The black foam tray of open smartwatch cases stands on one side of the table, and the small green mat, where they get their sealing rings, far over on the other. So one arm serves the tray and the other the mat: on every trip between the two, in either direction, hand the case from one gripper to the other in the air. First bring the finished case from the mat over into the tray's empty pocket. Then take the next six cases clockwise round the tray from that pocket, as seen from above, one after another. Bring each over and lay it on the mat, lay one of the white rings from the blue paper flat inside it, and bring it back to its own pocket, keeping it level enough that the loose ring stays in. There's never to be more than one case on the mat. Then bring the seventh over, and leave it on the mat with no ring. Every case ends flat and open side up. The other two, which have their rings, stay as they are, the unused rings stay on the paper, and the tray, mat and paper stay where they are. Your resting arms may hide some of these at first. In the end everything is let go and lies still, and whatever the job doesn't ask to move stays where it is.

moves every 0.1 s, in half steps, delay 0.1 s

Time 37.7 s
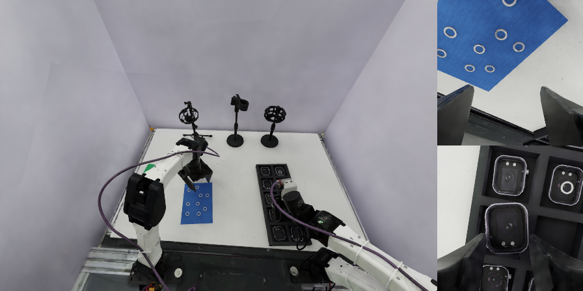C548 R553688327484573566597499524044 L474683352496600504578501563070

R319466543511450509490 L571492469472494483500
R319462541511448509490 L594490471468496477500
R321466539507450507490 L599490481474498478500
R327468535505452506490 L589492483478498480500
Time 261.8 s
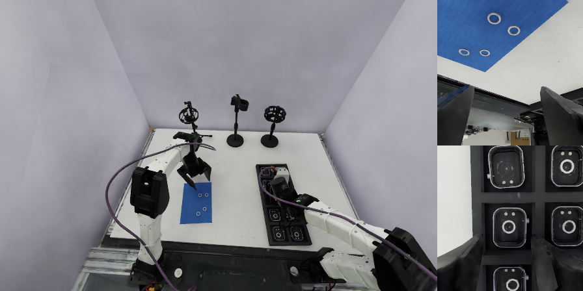C548 R557689344501570572600500499043 L475682353510599487578500563070

R471484575500494504485
R469498591500494502500
R472506589502494504500
R476510581507494505500
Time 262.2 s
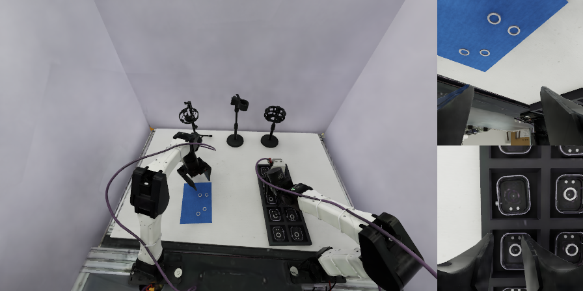C548 R555690356502571570600499499028 L475682353510599487578500563070

R491518553507494505500
R503526534504496504500
R508524519502498504500
R511528507
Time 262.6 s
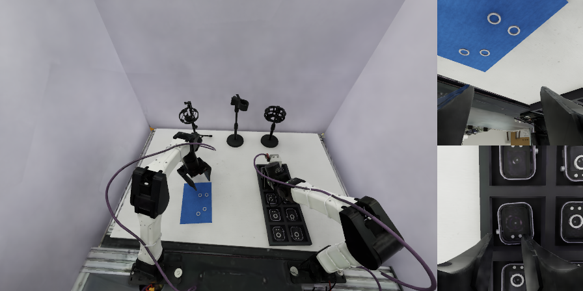C548 R556693363501570572600500499028 L475682353510599487578500563070

R510530497496498500500
R507526493494498501500
R504518496
R501516494
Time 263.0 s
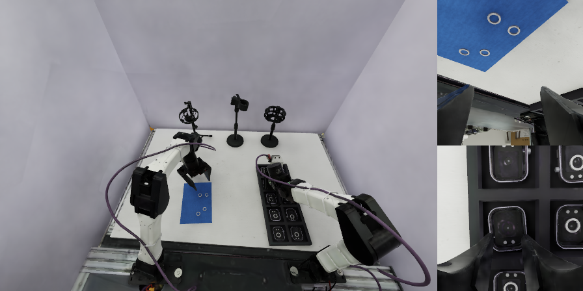C548 R558696363502571571600500498028 L475682353510599487578500563070

R499516492
R497516492
R497512492
R495510494
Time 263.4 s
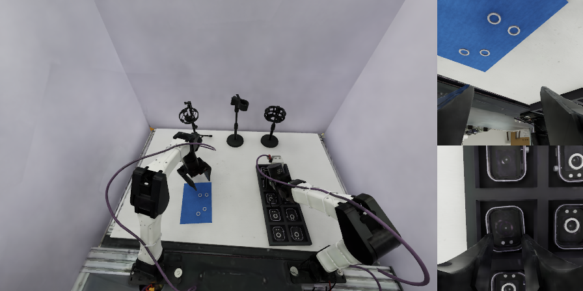C548 R558696363502571571600500498028 L475682353510599487578500563070

R497512494
R497512494
R497510494
R498508496
hold
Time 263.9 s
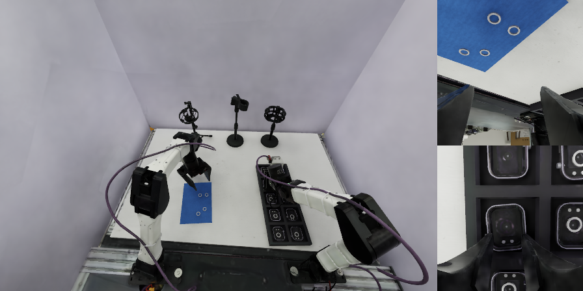C548 R558698362501572570600500499028 L475682353510599487578500563070

hold
hold
hold
hold
R502500500500500498526
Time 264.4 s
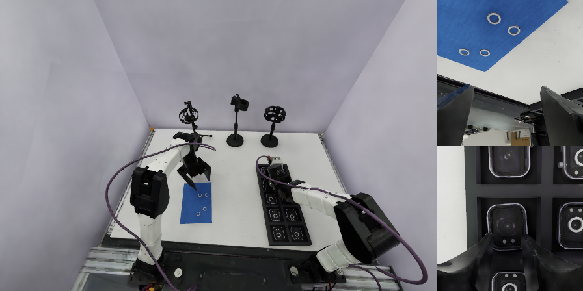C548 R558698362500572570600500499028 L475682353510599487578500563070

R502504500500500498526
R502504500500500500519
R502504500
R502506502
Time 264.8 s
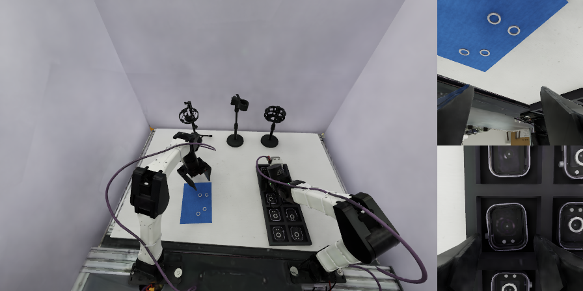C548 R558698362500572570600500499054 L475682353510599487578500563070

R500510502
R500510502
R500510500
R500506502500500500494
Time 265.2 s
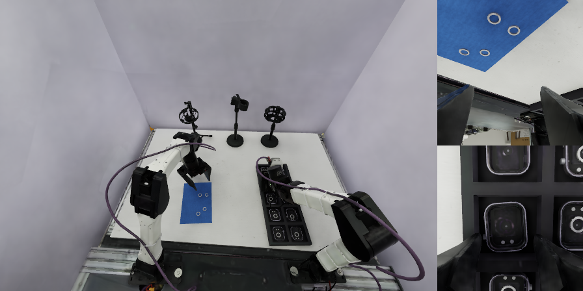C548 R558700362500572569600500499054 L475682353510599487578500563070

R500504502500500500494
R500502500500500500495
R500500500
hold
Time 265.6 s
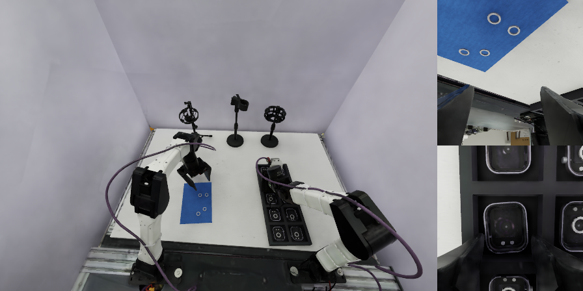C548 R558701362500572569600500500048 L475682353510599487578500563070

hold
R500498502500500500460
R500498502500500500460
R502498502500502500460
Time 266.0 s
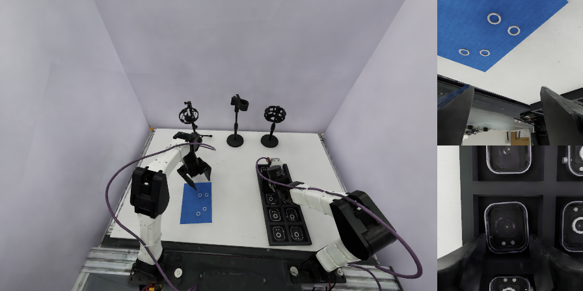C548 R558701362500572569600500500044 L475682353510599487578500563070

R502498500500502500460
R502498500500502500460
R500476504
R501456506
R501440506
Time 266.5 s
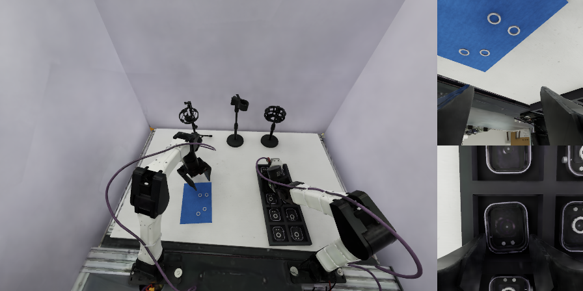C548 R558701361501573568600500500044 L475682353510599487578500563070

R500426504500500500490
R494412497502496500490
R487406487500492498490
R437420472504476500490 L518500496500496500500
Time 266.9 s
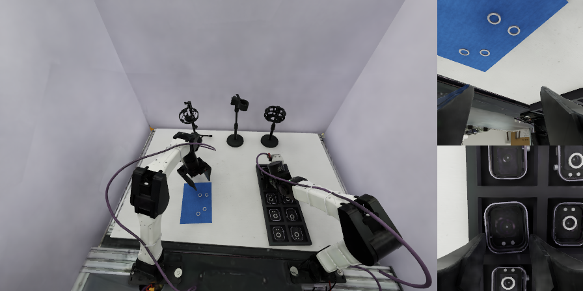C548 R558692362501573568600499500044 L475682353510599487578500563070

R388436461506460501490 L535500493498492500500
R339464435504438502490 L563500488498492502500
R318480421502426502490 L587500486498494502500
R321484417500426502490 L597502485
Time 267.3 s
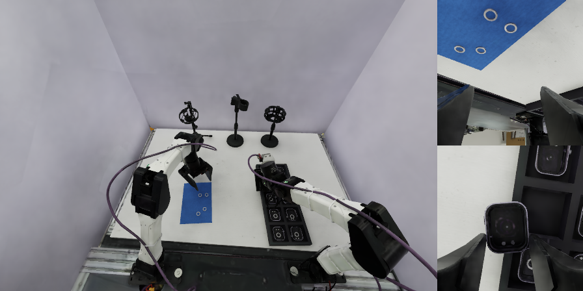C548 R540687354484573567597499524044 L480682353510599488576500565070

R325488416500428502490 L591502483498500500500
R337486431502440504490 L569502487
R346488440502448502490 L553500491500500500500
R369484472502464504490 L544510494502500498500
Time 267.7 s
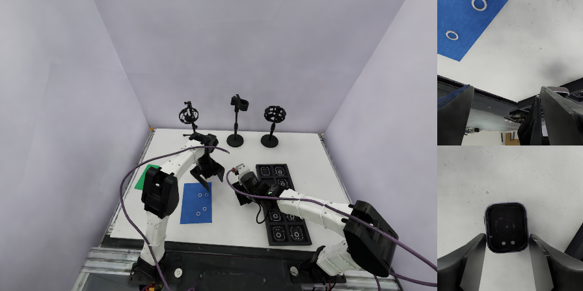C548 R516688341464574557584499554044 L491682352509599488577500564070

R384478501505474506490 L538520496504500496500
R416476522505486506490 L531528491
R441480530505492506490 L527534487
R462482518503494506490 L522532482498502498500
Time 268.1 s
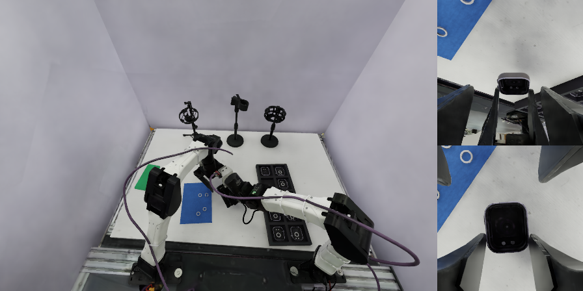C548 R503688343459573554579499561044 L494685350509599488577501564070

R473482507502496504490 L522520482
R480482502502496504490 L519512484
R482482502502496504490 L514512481498502498500
R484484502 L515506485
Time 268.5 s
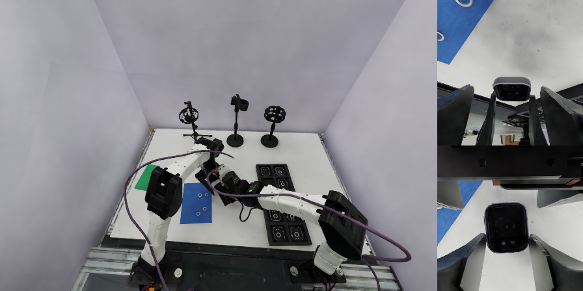C548 R501687343458573554579499562044 L494689349508599487577502563070

R484484502 L515498489
R486486499 L515498491
R492494497 L515498491
R495500494 L515498493
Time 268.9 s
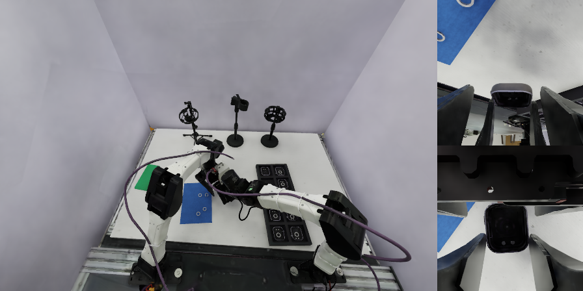C548 R500685344457572555578500562044 L495689349508599487578502563070

R497502494 L515498493
R497502494 L513498491
R498502496 L509496493
L504494498
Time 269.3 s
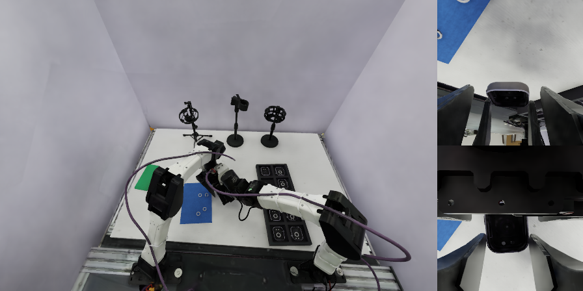C548 R500685343456572554578500563044 L496689347508599486578502563070

L502492502
L500492502
L500492500
L498492500
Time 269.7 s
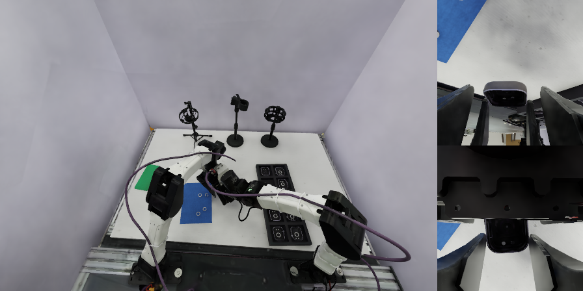C548 R499685343456572554578500563044 L496689347509599486578501563070

L498494500
hold
hold
hold
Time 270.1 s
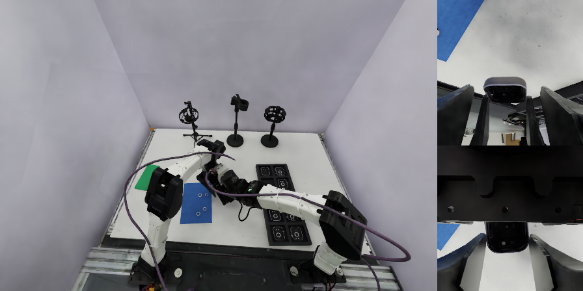C548 R499685343456572554578500563044 L496688347510599487578501563070

L500502502500500500460
L500502502500500500460
L500502502500500500460
L500502500500500500460
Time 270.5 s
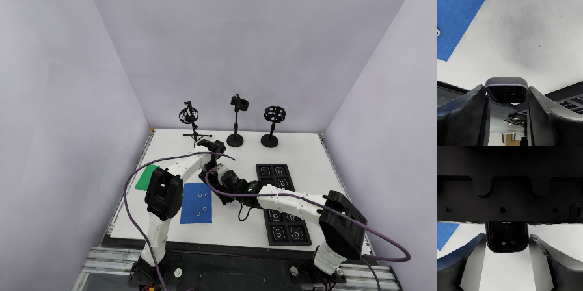C548 R500685344457572554578500563044 L496688347509599487578501563044

L500502500500500500460
L500502500500500500460
R500498500500500502521
R500498500500500502521
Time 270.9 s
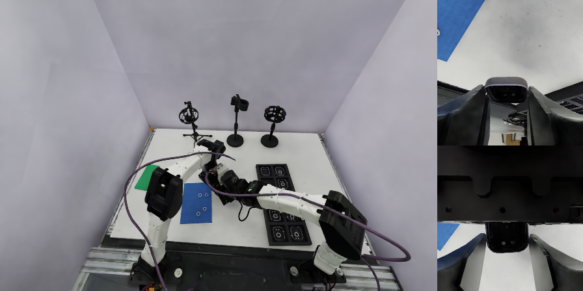C548 R500685344457572554578500563044 L496688347509599487578501563044

R500498500500500502520
hold
R518490482500502498500 L481502510498512502490
R535482465498502496500 L462500520496524502490
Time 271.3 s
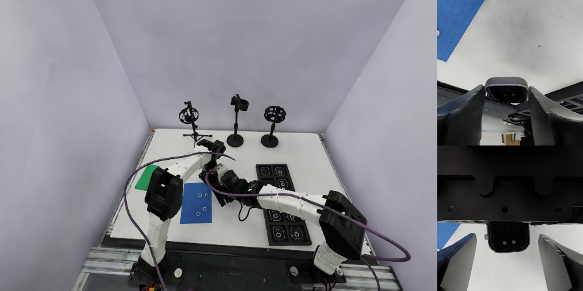C548 R499685343456572553577500563063 L496688347510599487578501563044

R567474449498496496500 L423502535498552502490
R601468438498494496500 L384506549498574502490
R617472447498494498500 L344516545494592505490
R621482460 L321518537493602507490
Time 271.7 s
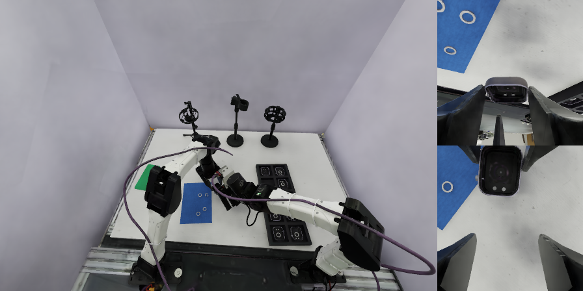C548 R508680336454571552576501566063 L485687354510599488590497543044

R607496482500502496500 L320516533493610509490
R589508487497506494500 L326514533495616507490
R559514488497504494500 L335514536497620506490
R537516488495502494500 L341514537497620506490
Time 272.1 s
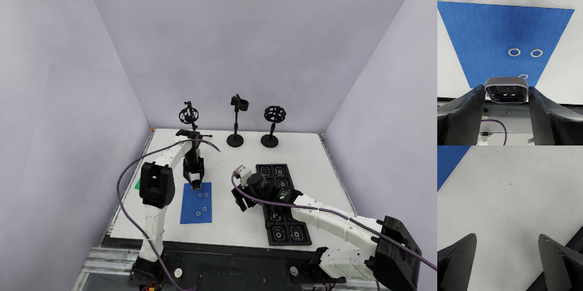C548 R521677335454570555578501563063 L461688361502599486600498498044

R525518490495500494500 L343514541497618506490
R521516490495500494500 L344514545497618508490
R523516490495500494500 L344514549497616508490
R523516492497502494500 L342516553499616508490
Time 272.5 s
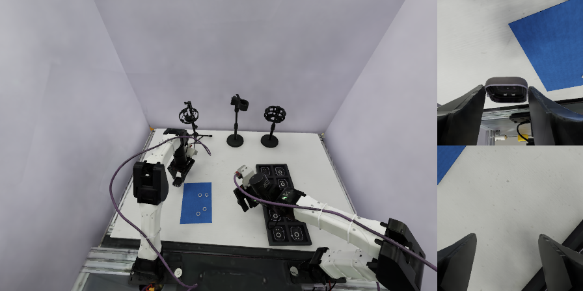C548 R521677335454570555577501563063 L440689366495599488587499450044

R521514492497502494500 L338518554499616508490
R512506495 L332520552497616508490
R506500499 L332516552499606508490
L335508558505596510490
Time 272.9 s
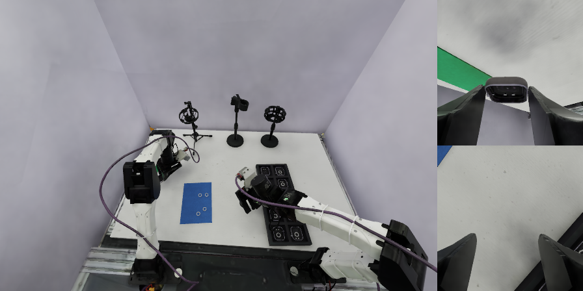C548 R524679334456572554577500563063 L418692372489599491554499416044

L360520554509562509490
L388536545509534509490
L432548529505516508490
L465562511496510504490
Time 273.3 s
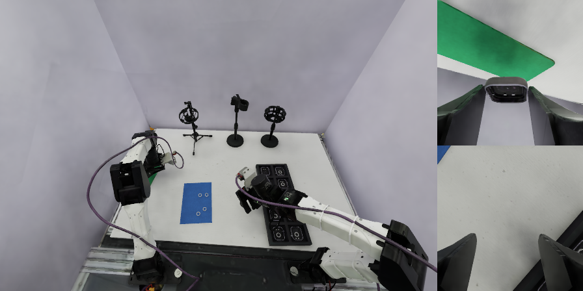C548 R524679334456572554578500563063 L400694378487599500536505407044

L485566495488508503490
L491560487486508503490
L491546487488506503490
L489534489490506503490
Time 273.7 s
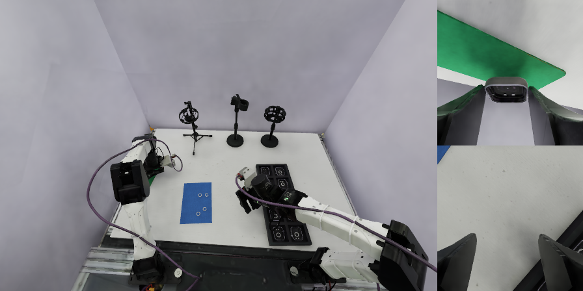C548 R524679334456572554578500563063 L400700376487599497534502406044

L489526493492504503490
L489522495492504503490
L489522495492504503490
L489522493492504503490
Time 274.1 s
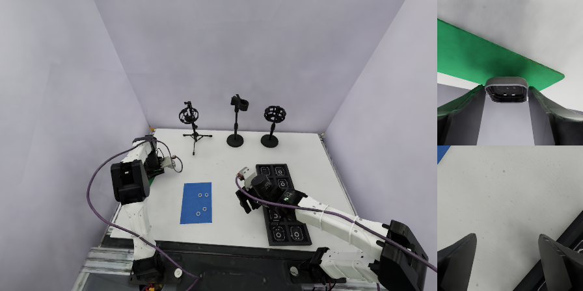C548 R524679334456572554578500563063 L400701376487599497534502406044

L489522493492504503490
L489522493492504503490
L489520493492504503490
L489516495494502503490
L492506497
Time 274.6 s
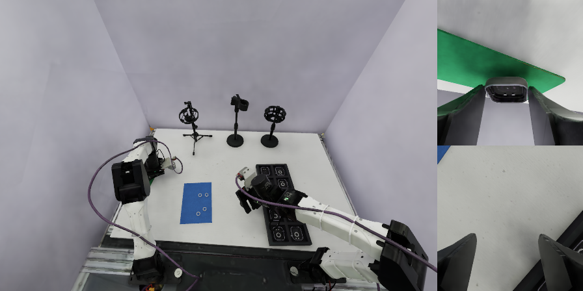C548 R524679334456572554578500563063 L399704376487599494532499405044

L494498499
L496496500
L498496500
hold
